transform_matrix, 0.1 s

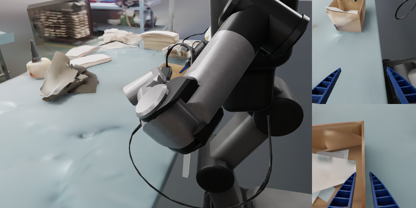R 189 -592 72, 61 -23 -76, -35 -94 0, 30. L 220 -64 139, -11 -78 -61, -99 14 0, 102. Camera 113 769 603, 15 -86 -49, -99 -17 0
right matrix: 0.713 -0.354 0.605 0.189 -0.267 -0.935 -0.231 -0.592 0.648 0.003 -0.762 0.072; gripper: 0.030
left matrix: -0.088 -0.990 -0.115 0.220 -0.608 0.144 -0.781 -0.064 0.789 0.001 -0.614 0.139; gripper: 0.102

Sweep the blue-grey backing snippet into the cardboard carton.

right matrix: 0.718 -0.355 0.598 0.185 -0.273 -0.935 -0.227 -0.590 0.640 0.000 -0.768 0.081; gripper: 0.038
left matrix: -0.090 -0.989 -0.114 0.220 -0.608 0.145 -0.780 -0.064 0.789 -0.001 -0.615 0.139
